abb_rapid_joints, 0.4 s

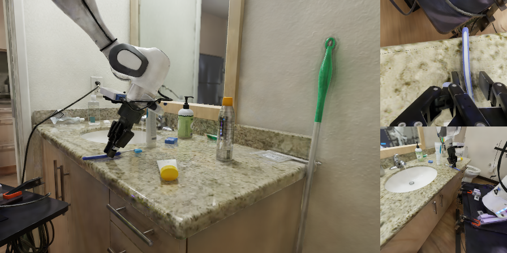R joints -22 23 -27 -121 8 113 -23, 293 -332 18, -35 33 -88, 55 83 9, 29. Camera -280 -836 224, 91 38 -16, 39 -92 4
MoveAbsJ [-21.5,23.0,-26.7,-120.6,7.7,112.7,-22.8], vmax, fine, tool0;
g_MoveTo 29.1;

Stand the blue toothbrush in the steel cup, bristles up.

MoveAbsJ [-21.5,23.1,-26.6,-120.5,7.7,112.7,-22.8], vmax, fine, tool0;
g_MoveTo 0.0;
